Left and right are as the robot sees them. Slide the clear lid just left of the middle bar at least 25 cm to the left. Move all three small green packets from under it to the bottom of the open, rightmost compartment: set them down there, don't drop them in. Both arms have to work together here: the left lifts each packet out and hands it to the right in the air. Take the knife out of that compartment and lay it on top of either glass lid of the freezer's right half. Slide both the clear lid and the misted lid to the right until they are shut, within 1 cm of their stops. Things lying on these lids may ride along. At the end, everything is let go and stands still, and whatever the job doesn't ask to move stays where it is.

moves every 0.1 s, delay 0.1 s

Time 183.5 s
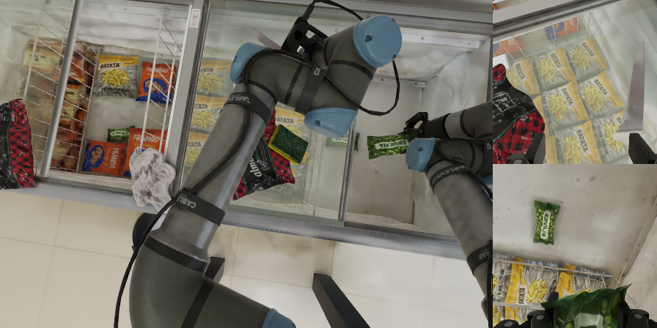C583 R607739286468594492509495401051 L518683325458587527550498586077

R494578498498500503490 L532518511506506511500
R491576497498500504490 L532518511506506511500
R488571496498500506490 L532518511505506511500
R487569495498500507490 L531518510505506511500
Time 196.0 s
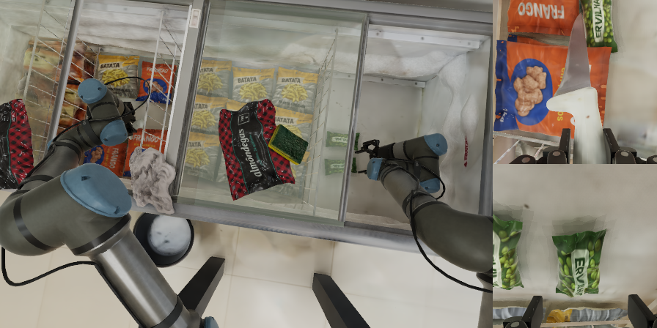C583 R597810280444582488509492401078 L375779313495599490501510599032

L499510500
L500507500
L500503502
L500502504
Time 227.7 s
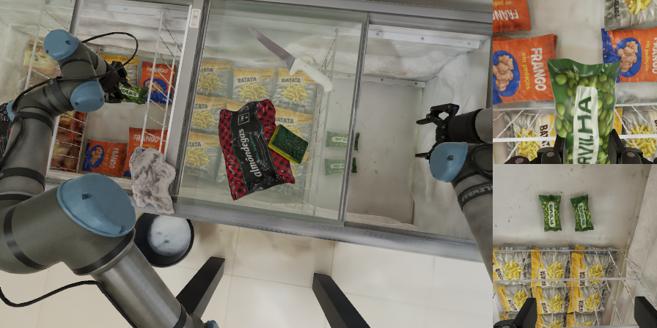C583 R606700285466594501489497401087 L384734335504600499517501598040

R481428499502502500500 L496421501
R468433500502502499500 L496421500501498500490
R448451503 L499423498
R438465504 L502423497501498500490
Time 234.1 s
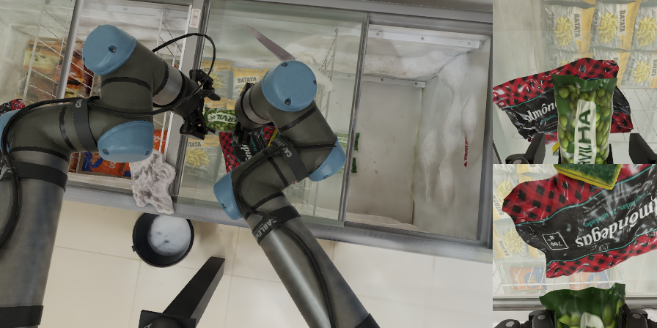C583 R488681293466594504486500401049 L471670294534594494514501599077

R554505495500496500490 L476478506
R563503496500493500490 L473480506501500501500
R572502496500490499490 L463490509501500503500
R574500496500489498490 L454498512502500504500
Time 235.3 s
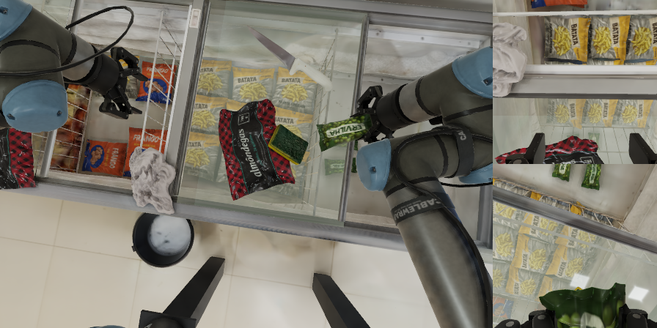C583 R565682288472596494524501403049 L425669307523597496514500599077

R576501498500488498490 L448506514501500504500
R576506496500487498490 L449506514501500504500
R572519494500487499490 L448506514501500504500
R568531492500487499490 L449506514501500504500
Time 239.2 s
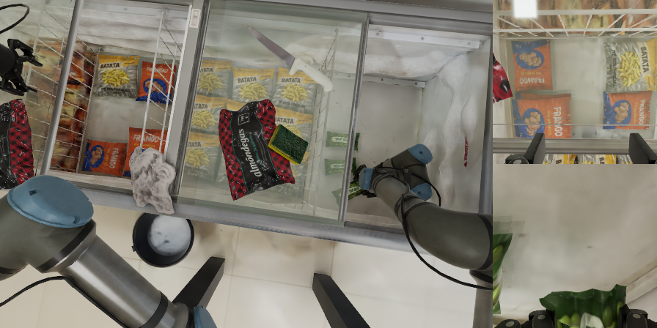C583 R596821252452579462545485412049 L331707334500600500514500599077

R501515501 L503520500
R500512501 L502519500
R500512501 L502518500
R500510501 L501515500
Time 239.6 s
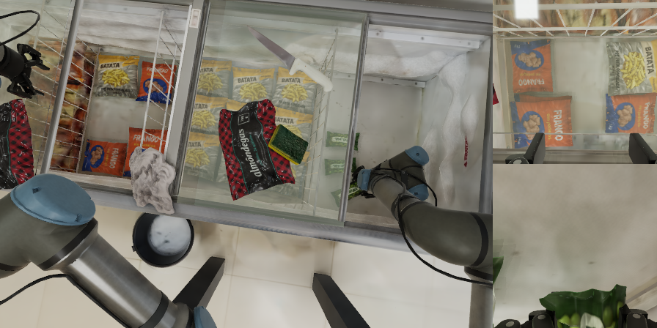C583 R596827251452579462545485412049 L331714334500600499514501599077

R500509502 L501513500
R500507502 L502510500
R500506502 L502508500
R500504501 L502505500
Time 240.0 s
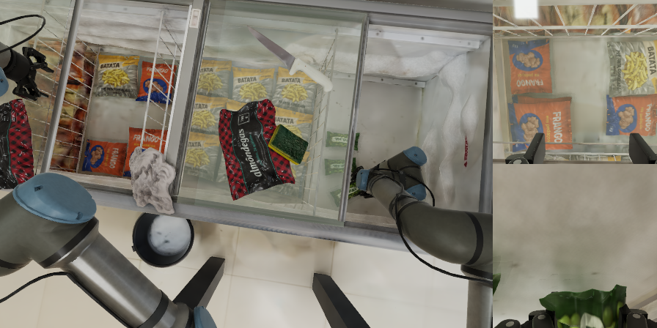C583 R596830252452579462545485412049 L331717334500600499514501599077

R500503501 L502504500
R500502501 L502503500
L501502500
hold
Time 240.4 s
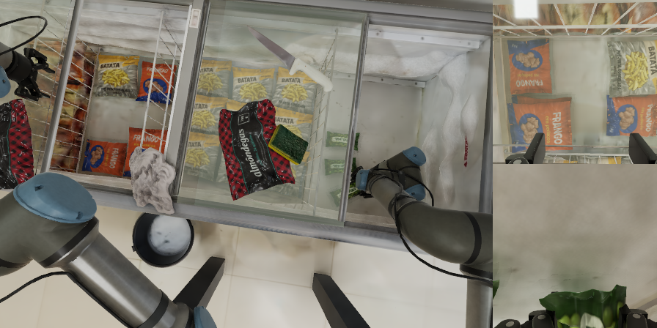C583 R596830251452579462545485412049 L331718334500600499514501599077

hold
hold
hold
R500500501501500501529 L507500499
R500500501501500501529 L514500499
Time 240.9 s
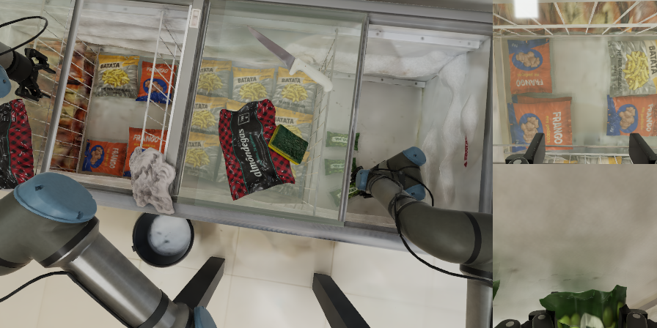C583 R596830252452579462545486412049 L332719334500600499513501599077

R500500501500500500529 L519500498
R500500500500500500522 L518498499
R500486503500499499510 L527498497
R499473506500498499500 L537498495
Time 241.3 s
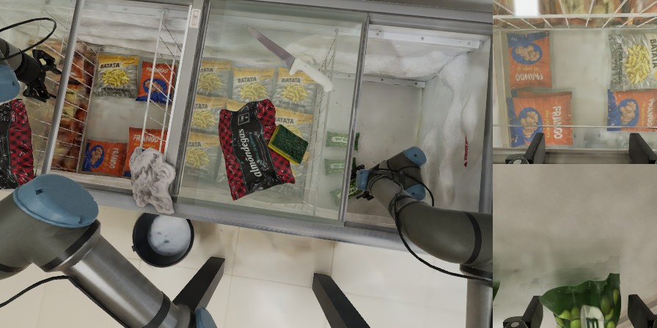C583 R596830252451579463545486412078 L338719333500600499513501599077

R500462509499498498500 L546498494
R501462510500498498500 L546498494
R503453513502503496500 L546498494
R504444516503507494500 L547498494
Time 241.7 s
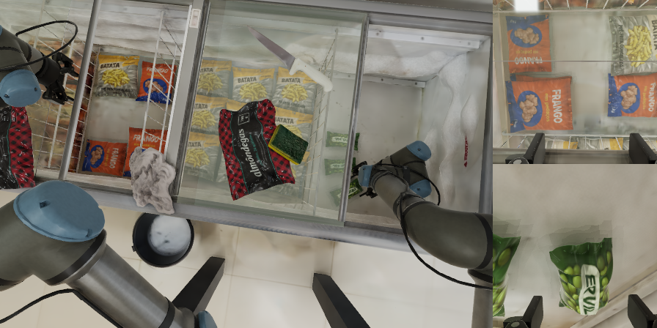C583 R597816255454580462546485413078 L356719331500600499513501599077

R507434521505514492500 L546498494
R509431524505517492500 L547498494
R511428525506519492500 L546499495
R511428525506519491500 L547499494
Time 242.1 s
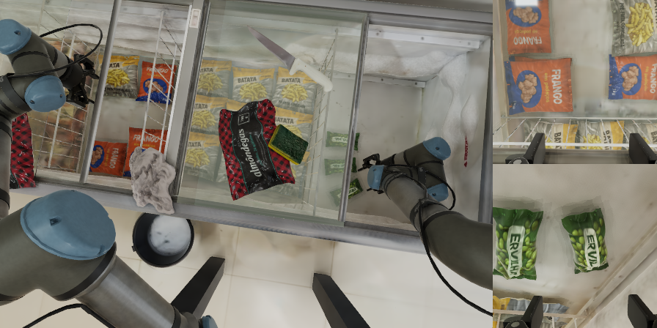C583 R599792263456587475527486405078 L372719328500600499513501599077

R511427523506519491500 L547498494
R510426523506520491500 L547498494
R507425519505517490500 L546498494
R505424516504514489500 L546498494
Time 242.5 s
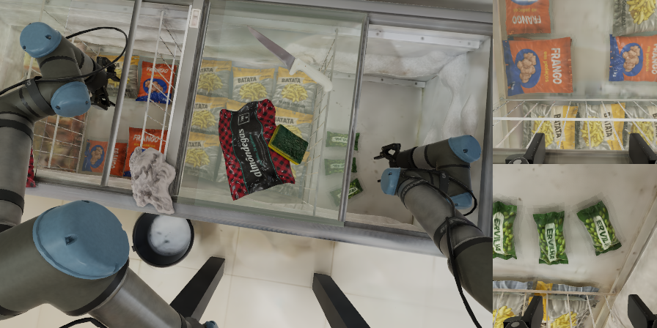C583 R603765271463593492501492400078 L389719326500600499513501599077

R501424511503508488500 L547499494
R499424509502505488500 L547499494
R496424506502503487500 L545499494
R495424505501503488500 L544498494
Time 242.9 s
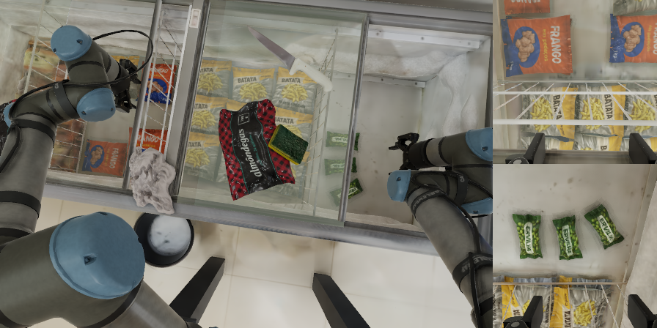C583 R603741274476597497493495400078 L404720324500600499513501599077

R493424503502503487500 L538498495
R491425503502503487500 L533498496
R476431504502503487500 L528498497
R463439503501503489500 L528499496
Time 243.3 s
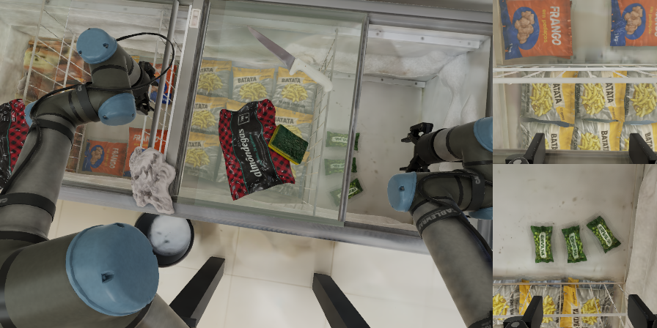C583 R600714275492600499488498401078 L417719322500600499513501599077

R443458504501502493500 L524499497
R434473503 L518499497
R426490502 L511498499
R425494502 L509498499
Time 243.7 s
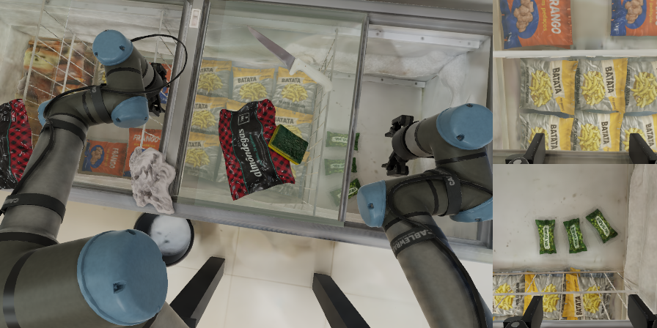C583 R577700277500600500486500401078 L425720321500600499513501599077

R437506501 L506498499
R450516501 L504498499
R474526501 L502498500
R489530500 L501498500
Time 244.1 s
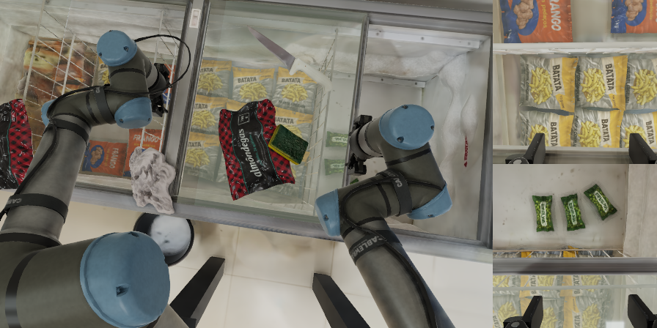C583 R557704277500600500486500401078 L426720321500600499513501599077

R500521499
R500509499
hold
hold
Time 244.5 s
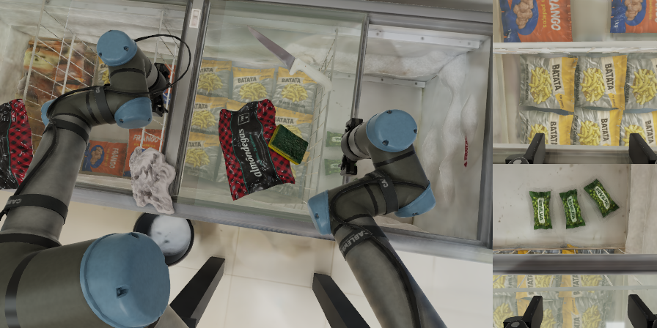C583 R557710277500600500486500401078 L427719321500600499513501599077

hold
R500508500 L498492500
R500516501 L496484501
R501520501 L493474499
R502517500 L491469498
R505512499 L490463493
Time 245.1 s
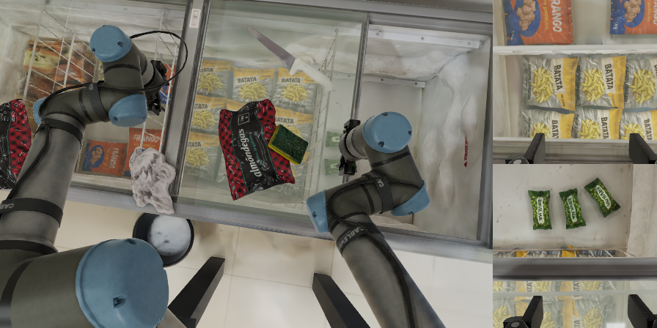C583 R557715277500600500486500401078 L425712320500600499514501599077

R507508499 L490458491
R515505498 L489456489
R520503498 L489457488
R535502496 L489457488
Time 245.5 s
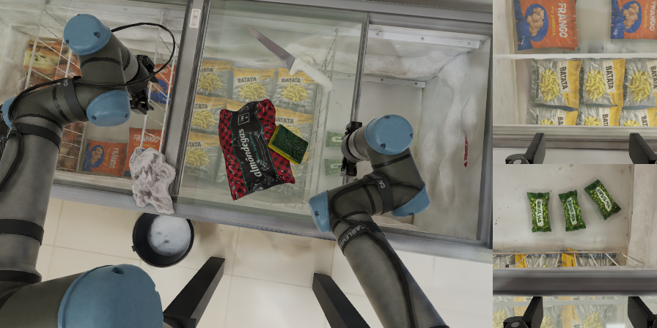C583 R561718277500600500486500401078 L422697316500600499514501599077

R546500495 L489455488
R554499493 L490461490
R554499493 L491467492
R553499494 L495482496
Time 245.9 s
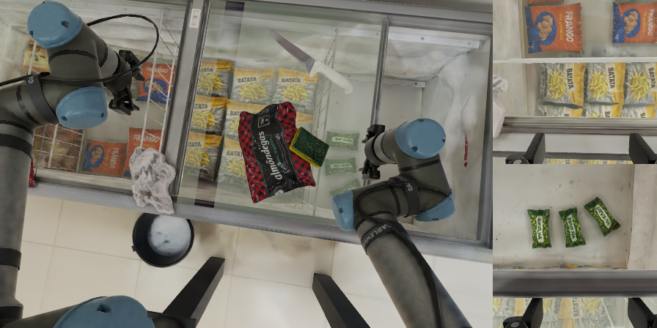C583 R578718274500600500486500401078 L419682312500600499514501599077

R554499494 L497492499
R553499494
R553499493
R553499494
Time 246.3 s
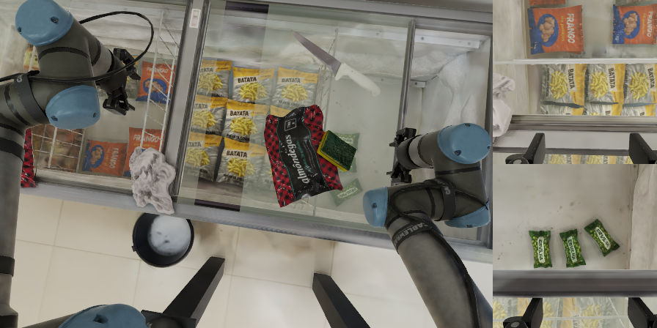C583 R598718272500600500486500401078 L418680312500600499514501599077

R554499493
R554499493
R553499494
R553500495
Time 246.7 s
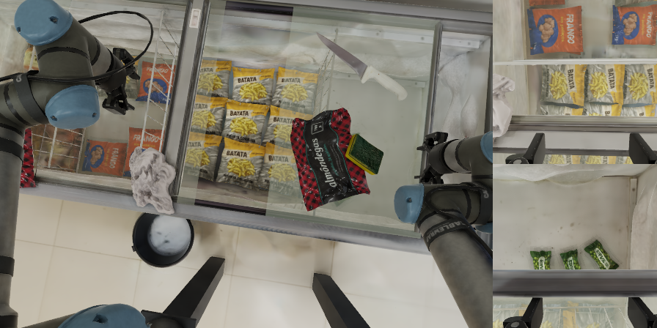C583 R617718269500600500486500401078 L418680312500600499513501599077

R553500494
R553500494
R552500494
R544500495
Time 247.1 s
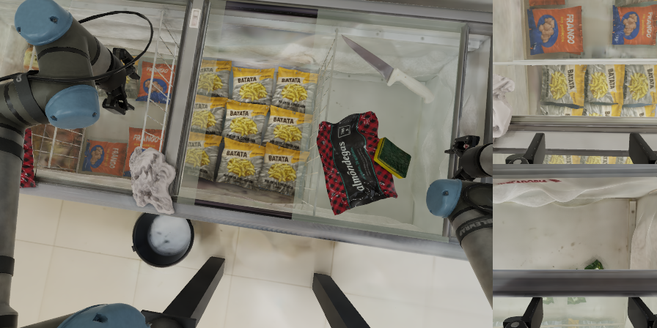C583 R636718266500600500486500401078 L418680312500600499513501599077

R537500496
R532500496
R533500497
R527500497
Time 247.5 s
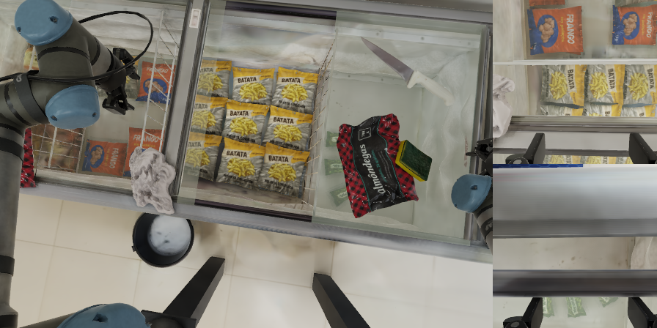C583 R648718265500600500486500401078 L418680312500600499513501599077

R520500498
R513500499
R510500499
R507500500
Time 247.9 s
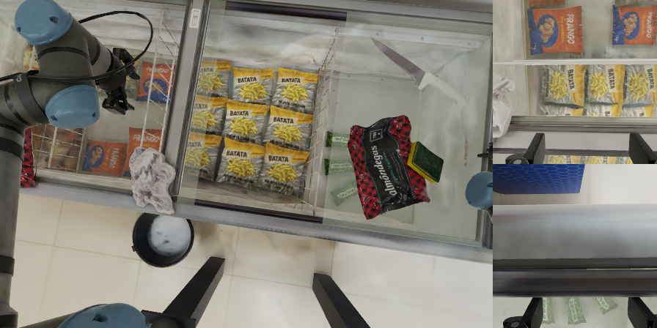C583 R654718264500600500486500401078 L418680312500600499513501599077

R505500500
R504500500
R502499500
R502499500
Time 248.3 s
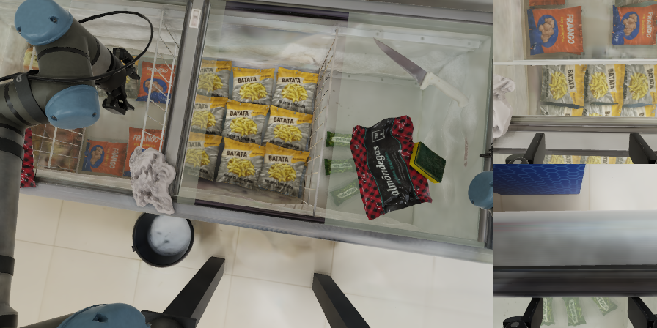C583 R654718264500600500486500401078 L418680312500600499513501599077

R502499500
R502499500
R502499500
R502499500
R502499500
R500490501
R497481501
R492467500
R488461499
R485451497
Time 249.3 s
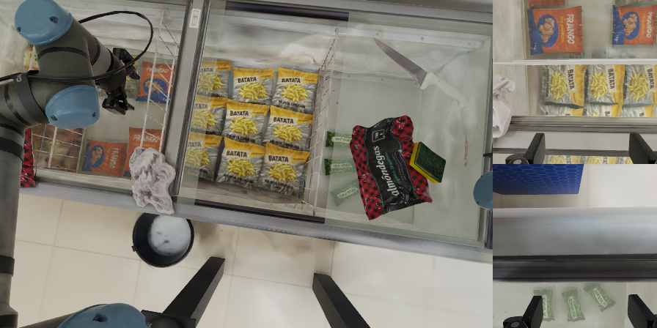C583 R652709263500600500486500401078 L418680312500600499513501599077

R482447496
R481443496
R481444495
R484453496
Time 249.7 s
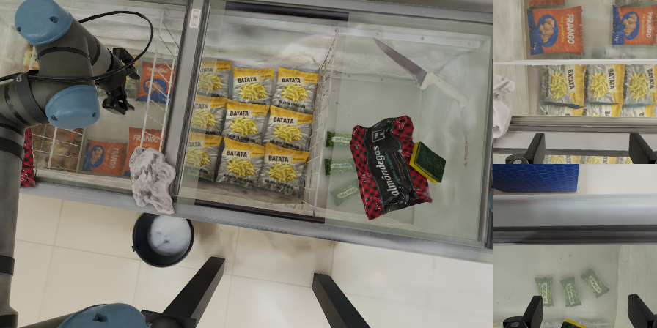C583 R645690261500600500486500401078 L418680312500600499513501599077

R487461497
R493479500
R497489501
R500499501
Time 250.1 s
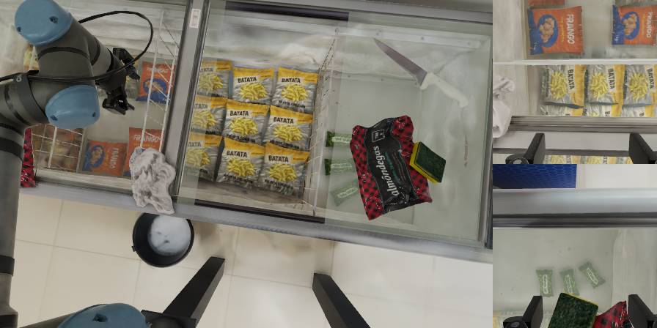C583 R642680260500600500486500401078 L418680312500600499513501599077

hold
hold
hold
hold
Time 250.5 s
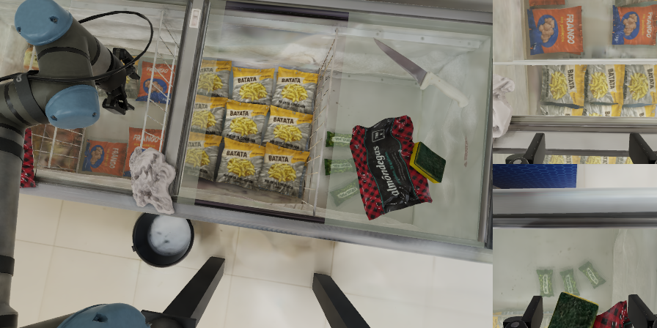C583 R642680261500600500486500401078 L418680312500600499513501599077

hold
hold
hold
hold
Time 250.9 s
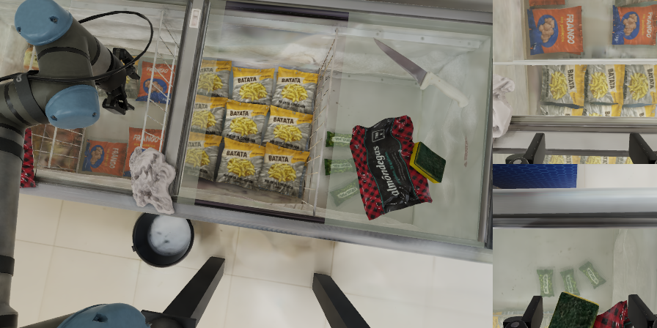C583 R642680261500600500486500401078 L418680312500600499513501599077

hold
hold
hold
hold
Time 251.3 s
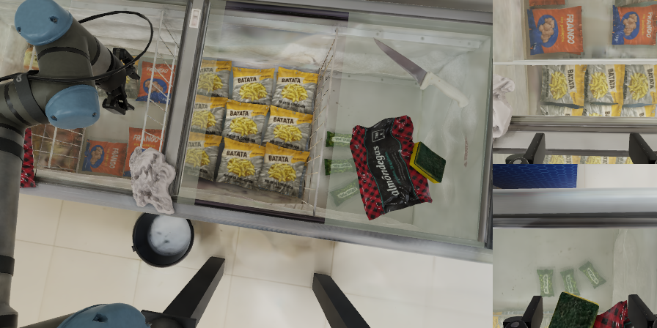C583 R642680261500600500486500401078 L418680312500600499513501599077

done
